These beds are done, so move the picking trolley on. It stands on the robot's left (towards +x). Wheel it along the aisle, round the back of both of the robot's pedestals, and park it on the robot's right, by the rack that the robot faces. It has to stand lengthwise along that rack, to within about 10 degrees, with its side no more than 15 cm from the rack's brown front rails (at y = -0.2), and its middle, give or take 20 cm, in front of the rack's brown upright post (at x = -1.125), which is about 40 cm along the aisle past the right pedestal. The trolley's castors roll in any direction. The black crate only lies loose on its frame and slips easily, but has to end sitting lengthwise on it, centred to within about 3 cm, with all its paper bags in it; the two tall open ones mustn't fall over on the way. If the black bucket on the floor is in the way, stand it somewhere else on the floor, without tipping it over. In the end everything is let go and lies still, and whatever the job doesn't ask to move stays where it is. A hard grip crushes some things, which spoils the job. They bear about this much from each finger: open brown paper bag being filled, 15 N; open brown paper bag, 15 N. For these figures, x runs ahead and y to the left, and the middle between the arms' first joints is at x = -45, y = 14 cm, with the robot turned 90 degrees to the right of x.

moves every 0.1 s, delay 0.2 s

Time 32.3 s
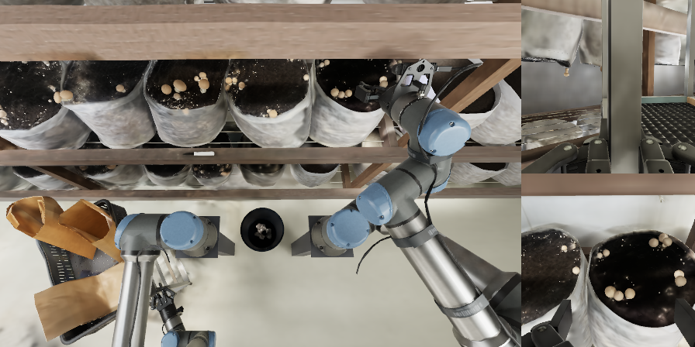C569 R583637372497553585600501503088 L371838226443514581418500442020

L516499504501496500490
L516499504501496500490
L516499505501496500490
L516499506500497500490
L516499507500497500490
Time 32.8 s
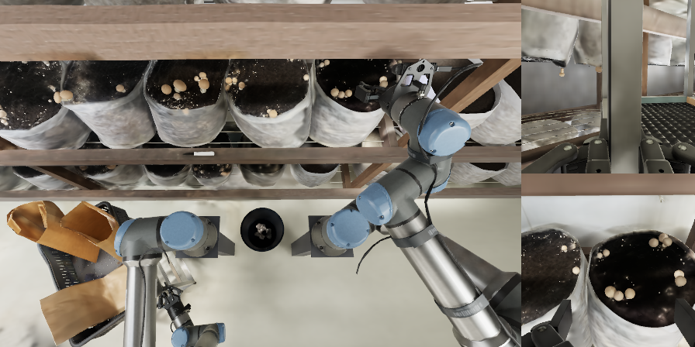C569 R583637372497553585600501503088 L377838227438514577422500437020

L516499507500497500490
L516499507501497500490
L516499506501497501490
L515499506501497501490
L515499507500496500490
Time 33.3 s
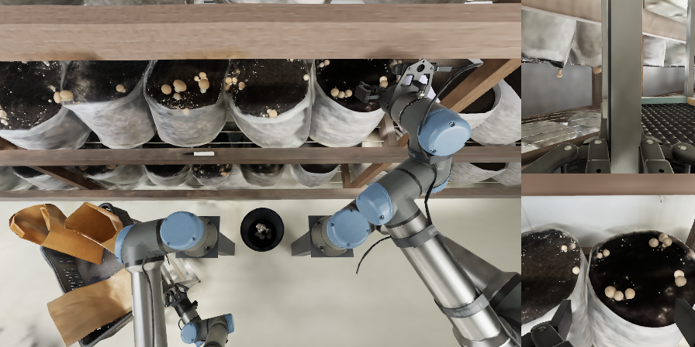C569 R583637372497553585600501503088 L384838229434514574425500434020

L515499507500497500490
L515499507501497500490
L515499507501498500490
L515499508501497500490
L516499508
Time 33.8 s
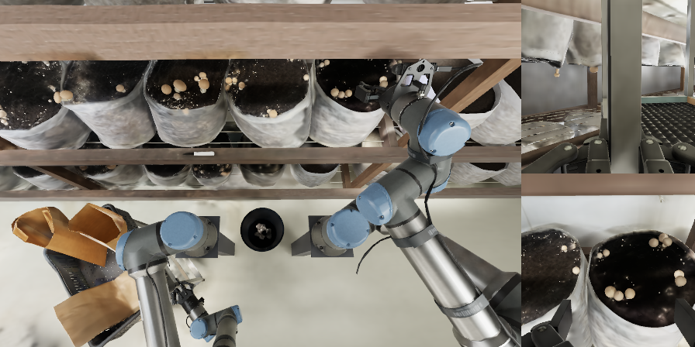C569 R583637372497553585600501503088 L391838231431514571429500430020

L516499508500497500490
L515499508
L514499508500497500490
L514499508
L514499509501498501490
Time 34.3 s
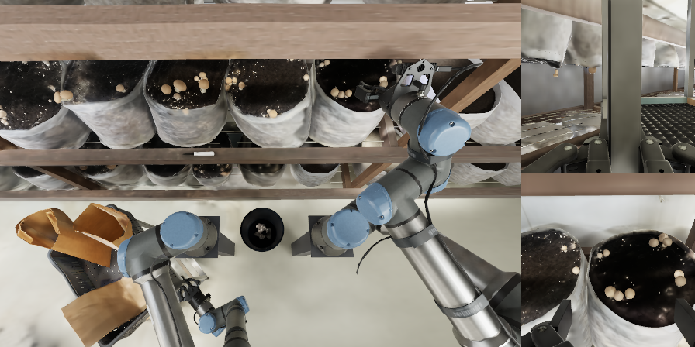C569 R583637372497553585600501503088 L398838234428515568432500427020

L514499509501498501490
L514499509
L515499509500498500490
L514499509
L513499509500498500490
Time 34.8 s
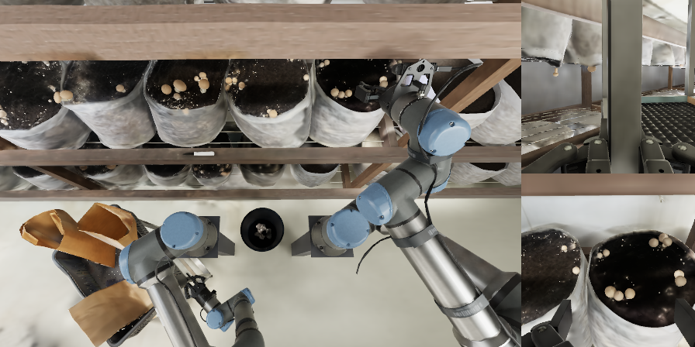C569 R583637372497553585600501503088 L405838238425514565435500424020

L511499508
L510499507
L508499506501499500490
L507499506
L507499506
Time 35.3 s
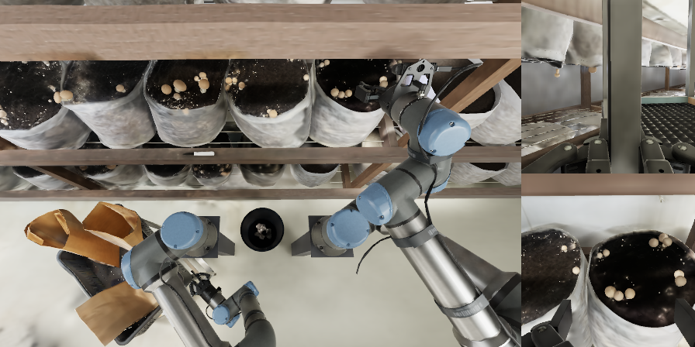C569 R583637372497553585600501503088 L410838240424515563436500423020

L506499506
L506499506
L505499505500499501490
L505499505
L504499504
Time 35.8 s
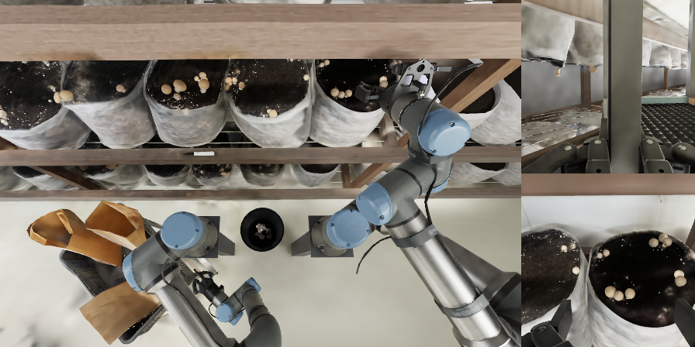C569 R583637372497553585600501503088 L413838242423514563437501423020

L503499504
L503499504
L503499504
L503499504
L502499504
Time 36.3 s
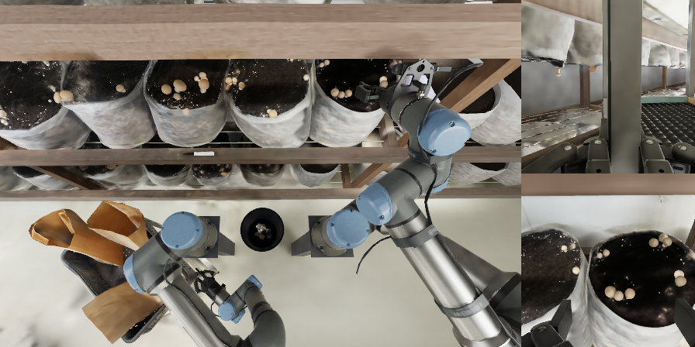C569 R583637372497553585600501503088 L414838243423514562438500422020

L502499504
L502499503
L502499503500499500490
L502499503
L502499503
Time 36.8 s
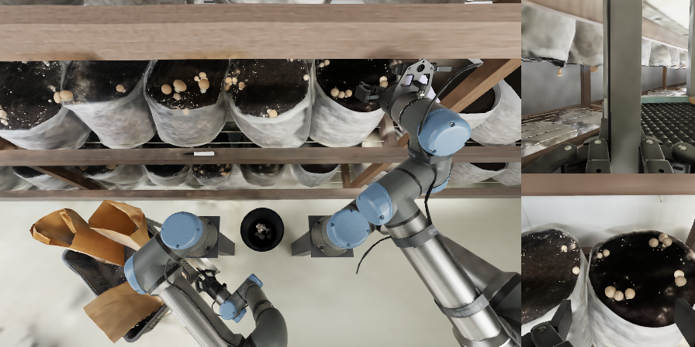C569 R583637372497553585600501503088 L415838243423514562438500422020

L502499503
L502499503
L502499504
L501499503
L501499503501500500540
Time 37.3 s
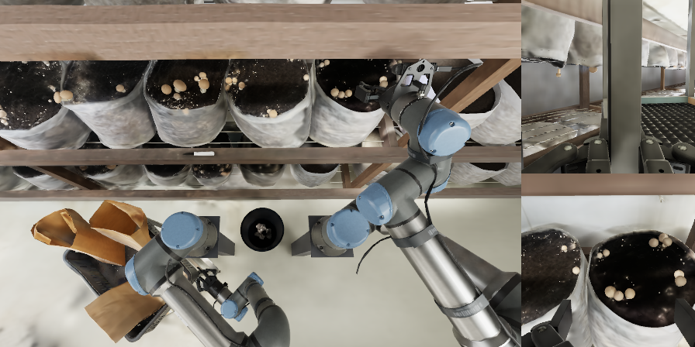C569 R583637372497553585600501503088 L417838244422515561439500421020

L500499502501500500540
L500499502501500500540
L499499501500500501540
L499499501500500501540
L500500501500500500530
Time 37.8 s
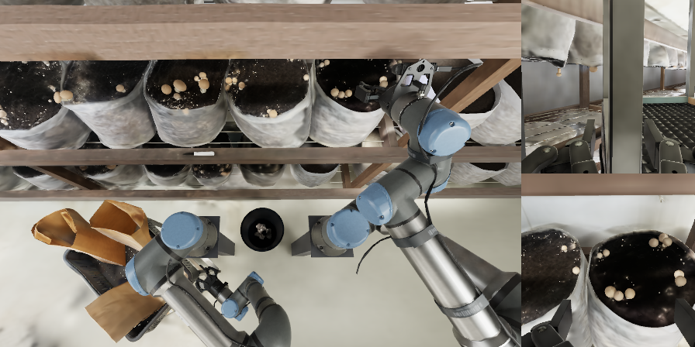C569 R583637372497553585600501503088 L417838244422514561439500421064

L500501500500500500517
hold
hold
hold
hold
